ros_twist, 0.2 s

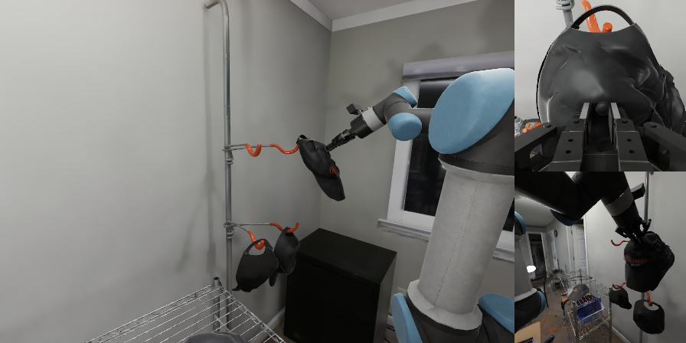R 538 -237 498, 80 11 -59, 14 -99 -1, 17. Camera 59 636 576, 70 -69 -18, -70 -71 1

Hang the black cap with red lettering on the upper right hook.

twist: {linear: {x: 0.050, y: -0.018, z: -0.027}, angular: {x: 0.02, y: -0.04, z: 0.00}}
gripper: {position: 0.000}
